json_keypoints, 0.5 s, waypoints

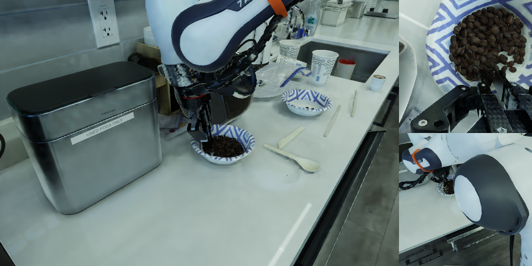R 549 312 28, -9 -23 -97, -76 64 -8, 16. Camera 74 581 405, 74 -39 -54, -46 -89 0
{"arm": {"points": [560.5, 339.4, 144.2, 563.1, 300.4, 29.3, 535.3, 323.7, 26.5]}}

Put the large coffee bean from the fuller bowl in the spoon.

{"arm": {"points": [556.7, 337.5, 136.5, 561.3, 300.0, 21.1, 533.6, 324.4, 18.0]}}
